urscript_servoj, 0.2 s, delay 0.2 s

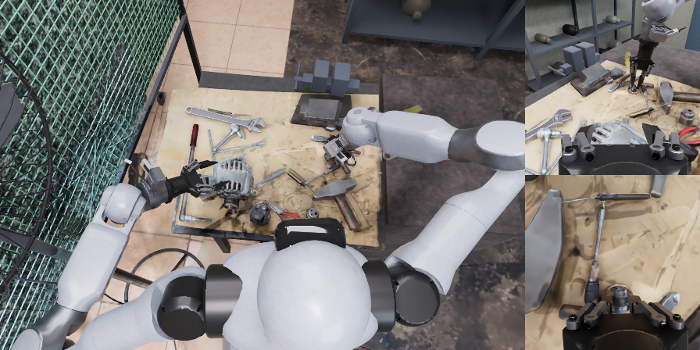R joints -132 -48 76 101 18 -13 -47, 482 -182 27, 16 13 -98, 80 56 21, 23. L joints 105 -25 -66 -127 -49 24 42, 367 175 201, 44 -76 -49, -87 -50 -1, 70. Camera -37 57 1161, 38 0 -93, -4 -100 -1
servoj([-2.3116, -0.8344, 1.3213, 1.7577, 0.3069, -0.2194, -0.8141]) # right
rq_move(191) # right
servoj([1.8273, -0.4433, -1.1523, -2.2248, -0.8478, 0.4251, 0.7338]) # left
rq_move(57) # left

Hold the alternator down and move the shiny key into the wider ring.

servoj([-2.3213, -0.8425, 1.3175, 1.7516, 0.3023, -0.2254, -0.8081]) # right
rq_move(157) # right
rq_move(56) # left
